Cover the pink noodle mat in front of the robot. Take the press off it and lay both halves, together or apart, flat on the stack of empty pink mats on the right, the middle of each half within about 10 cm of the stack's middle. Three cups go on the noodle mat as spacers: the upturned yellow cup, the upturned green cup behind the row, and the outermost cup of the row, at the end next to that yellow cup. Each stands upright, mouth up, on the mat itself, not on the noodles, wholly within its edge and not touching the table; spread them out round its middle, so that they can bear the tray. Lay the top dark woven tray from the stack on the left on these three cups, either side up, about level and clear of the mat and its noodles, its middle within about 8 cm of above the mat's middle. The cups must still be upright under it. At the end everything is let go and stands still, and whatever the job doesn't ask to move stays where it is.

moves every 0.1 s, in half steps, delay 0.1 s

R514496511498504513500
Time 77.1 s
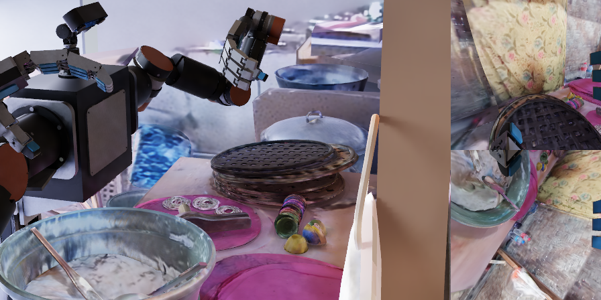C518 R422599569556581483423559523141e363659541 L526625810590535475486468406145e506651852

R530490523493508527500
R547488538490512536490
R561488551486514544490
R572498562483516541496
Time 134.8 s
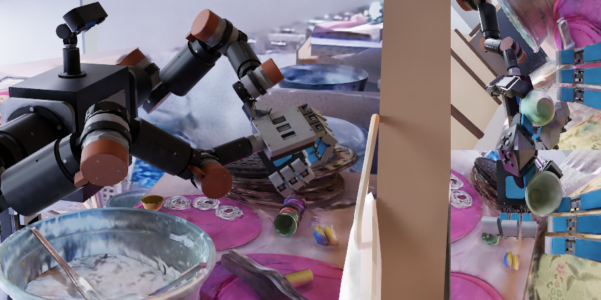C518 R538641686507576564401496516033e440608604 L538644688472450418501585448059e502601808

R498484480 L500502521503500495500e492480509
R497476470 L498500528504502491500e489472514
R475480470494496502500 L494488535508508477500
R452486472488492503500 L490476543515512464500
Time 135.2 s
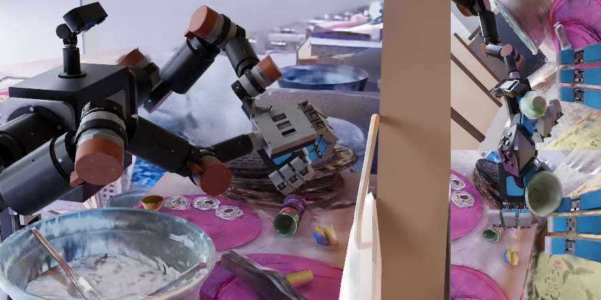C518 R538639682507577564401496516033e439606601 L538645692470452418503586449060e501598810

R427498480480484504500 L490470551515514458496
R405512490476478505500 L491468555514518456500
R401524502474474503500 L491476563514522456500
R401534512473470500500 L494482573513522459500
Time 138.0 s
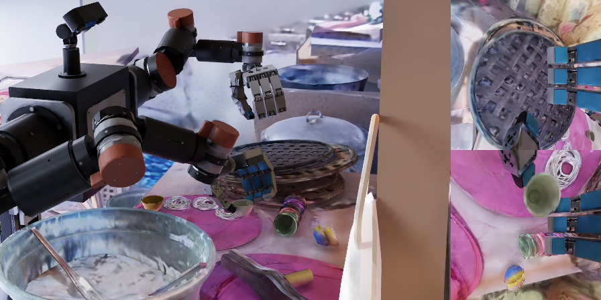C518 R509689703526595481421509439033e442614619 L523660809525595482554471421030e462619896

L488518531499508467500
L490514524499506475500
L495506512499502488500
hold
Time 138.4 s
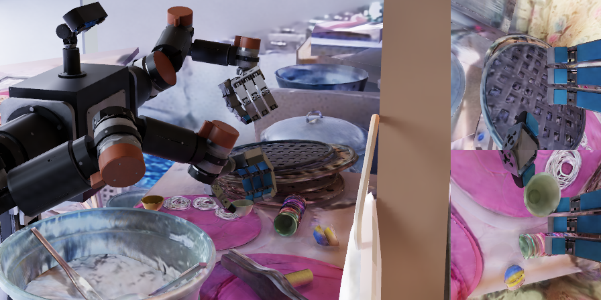C518 R509689703526595481421509439033e442614619 L520664815545587480541459418030e459618897

hold
hold
R501512502 L498512507
R499526502 L495524512
R496534501 L492534517
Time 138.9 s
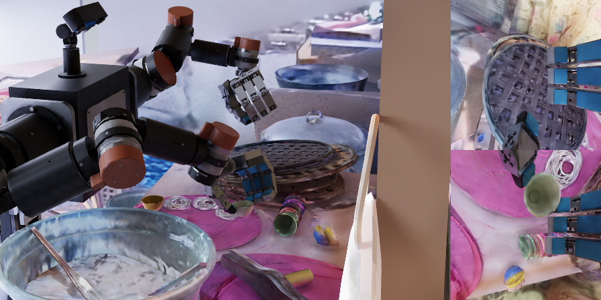C518 R509691704526595481421509439033e443616619 L520665816546586479541459419030e459618897

R498536501 L489542520
R498526501 L487544520
R498516501 L488544522502500499500
R498508499500500500514 L490544522
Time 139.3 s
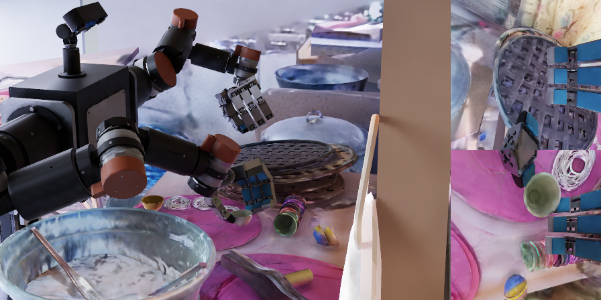C518 R508697704526595481421509439033e444620619 L518673820546586479541459419030e459619897

R497504497500500500514 L489542520
R497500497500500500521 L490532515
R495500497500500500517 L493524510
R495496497501500502515 L497512505
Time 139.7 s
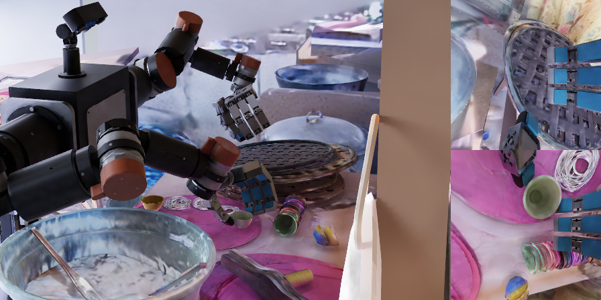C518 R507698703526595481421509439052e444620618 L516682825547586480541459418030e460621897

R497494497501500502510e498486507 L499504502
R499478498e494474508
R501462498
R502446499
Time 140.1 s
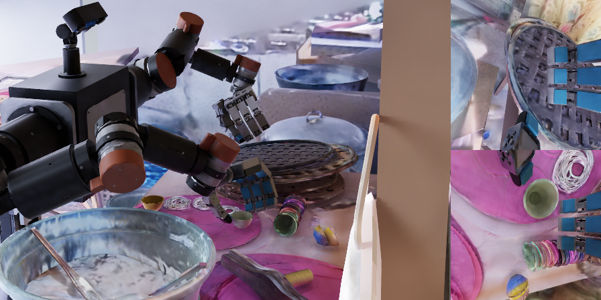C518 R507694703525595481421509440063e443616619 L516683825546586480541459418030e460622897

R502438499
R502464499
R502492499
hold
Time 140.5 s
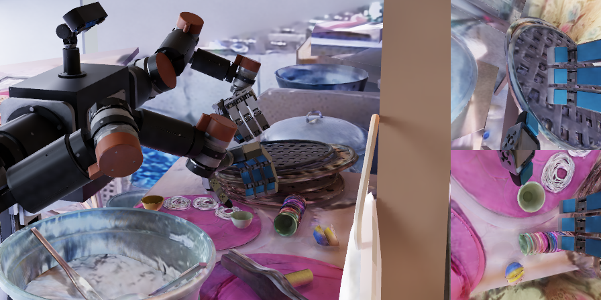C518 R507685703525595481421509439064e441610619 L516683825546586480541459418030e460622897

hold
R508492483511506503513
R515484466523514508513
R529476450532522511527
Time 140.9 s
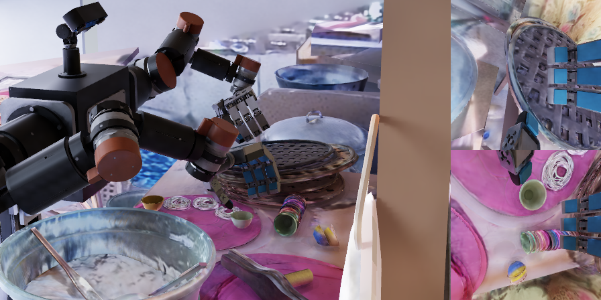C518 R508685701524596484420511441071e441611616 L516683825546586480541459418030e460622897

R539470441537528512523
R549474440533536513532
R558476441527540515524
R562488455520540519518e498504486
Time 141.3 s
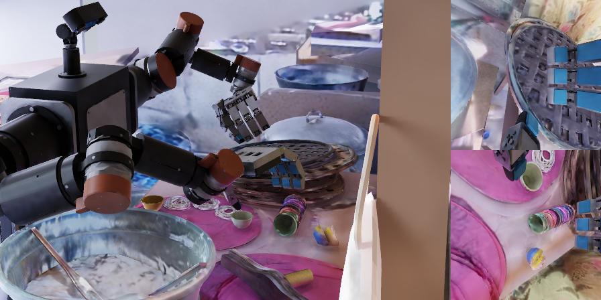C518 R518678688514599506407515467114e442618598 L516683825546586480541459418030e460622897

R565500464513542521511e502494514
R562512476504542522505
R557516488502540527500
R550518494498538530500e506478571
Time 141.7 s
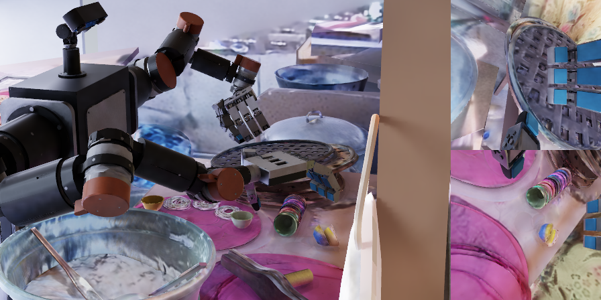C518 R532679681500599512400500501127e442619600 L516683825546586480541459418030e460622897

R549518496494538529500e503472595
R543512496492532523500
R531510499494524521500
R516506499495512510500
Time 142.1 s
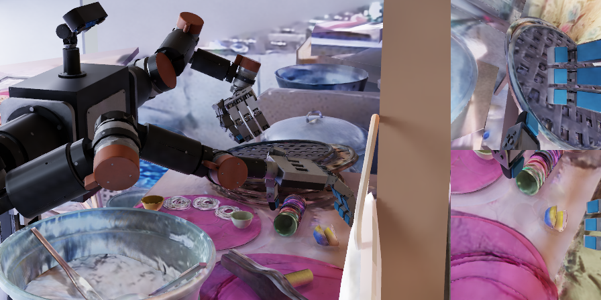C518 R541682679484598511405481525128e443616615 L516683825546586480541459418030e460622897

R503500503
hold
hold
hold
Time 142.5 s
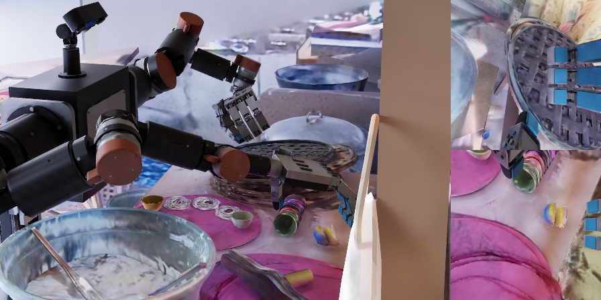C518 R543683679480598510407478531128e443617620 L516683825546586480541459418030e460622897

R500514500
R498526501
R496538501
R496546501501500502500
R496542501
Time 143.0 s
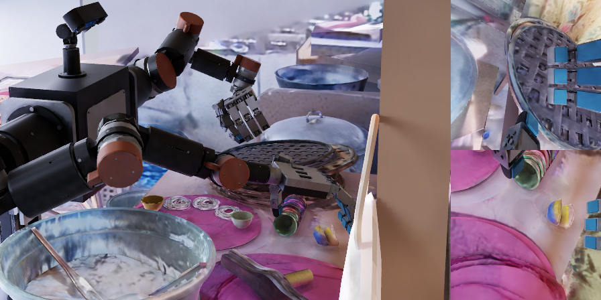C518 R543687679481598510407478531128e444618621 L516683825546586480541459418030e460622897

R496534501
R496526501
R498520501
R496514501
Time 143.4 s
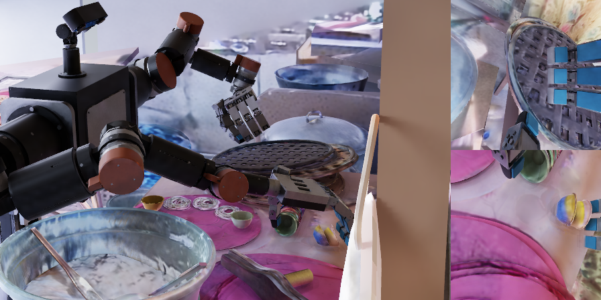C518 R543695680480597510408477531128e444623622 L516683825546586480541459418030e460622897

R492512502
R490506501
R488502501
R484500503
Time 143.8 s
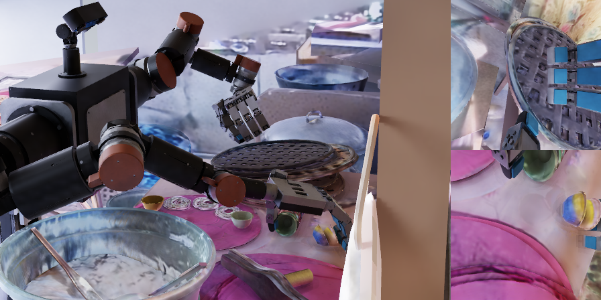C518 R541698680480597510408477531128e444622623 L516683825546586480541459418030e460622897

R482500501
R482498501
R482498503
R482500503e498488494
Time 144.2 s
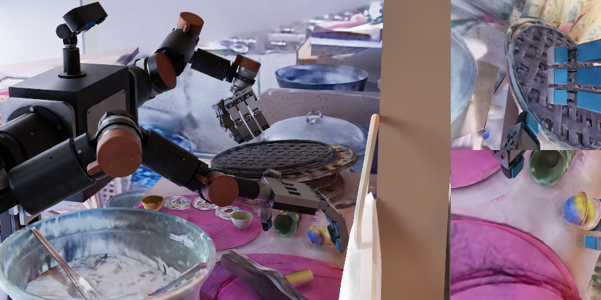C518 R537698681479597511408477531128e443617625 L516683825546586480541459418030e460622897

R484500501e499492488
R492494502
R500488500
R506470498
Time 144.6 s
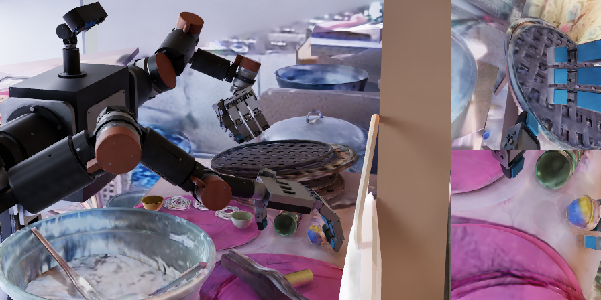C518 R534697681479597510408477531128e442615624 L516683825546586480541459418030e460622897

R508454500
R506444500
R504438499e492472479
R504458499e496484480
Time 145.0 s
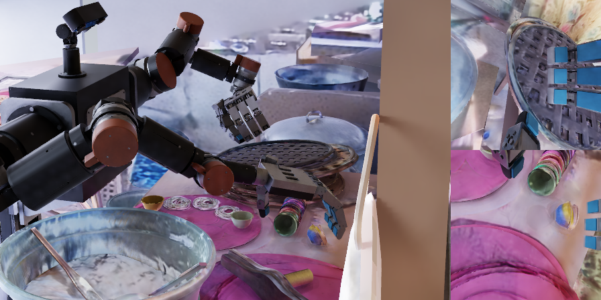C518 R535687681479597510408477531128e441610623 L516683825546586480541459418030e460622897

R501478502
R500490500
R500496500
hold
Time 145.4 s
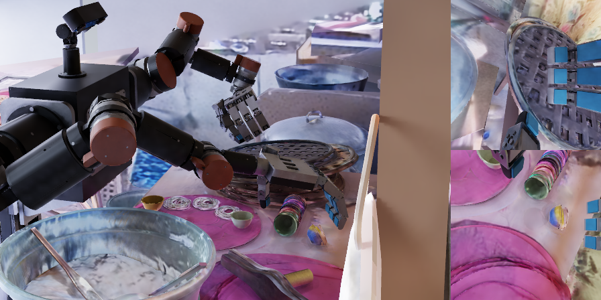C518 R536682681480597510408477531128e440608620 L516683825546586480541459418030e460622897

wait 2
R501492483499496488500
R501484466498490478500
R498480451498484471500
R495476441496480466500
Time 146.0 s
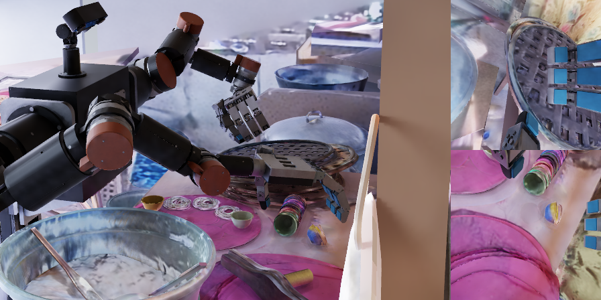C518 R536679676492599508404490525128e440607613 L516683825546586480541459418030e460622897

R495474441496480472500 L500508500
R495476441495478476500 L498516501498500501500
R494480443492480481500 L496522501
R493482440490480486500 L498528501496500501500
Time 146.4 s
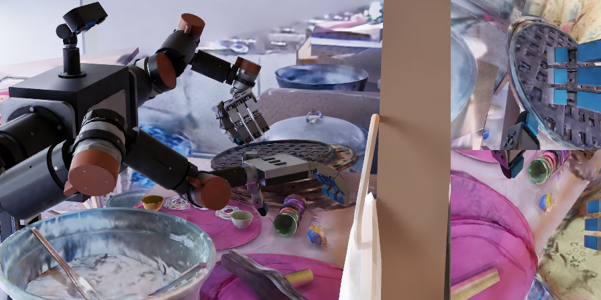C518 R534675664511599504401511508129e439609595 L515685825546586479541459419030e461624897

R492480436485480492500 L500526500496500501494
R490480430479480494500 L502524499499500502494
R490476422473478493500 L503516497501500502493
R487478414467478495500 L507512496500500500494
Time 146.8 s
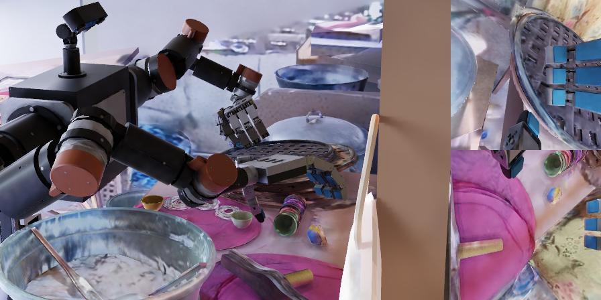C518 R531671650517598494402516490129e435605587 L516690825546586478541457419022e463628897

R488478403461476495500 L507510496500500500494
R487478398458474493500 L505506494500500500494
R490482409463478494500 L503504497
R492486423470480496500
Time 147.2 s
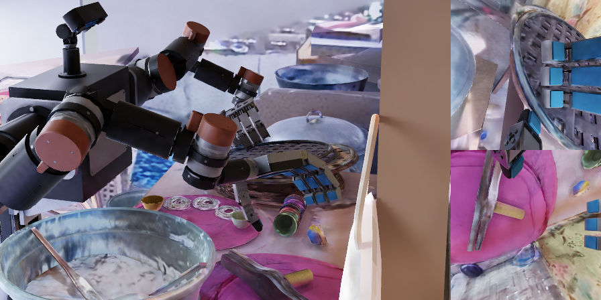C518 R528667631523593473406514469129e432596589 L517692824545586477541457419010e464630897

R495492454482488497500
R498496478491496498500
R498498492 L500500500500500500489
L500500500500500500489
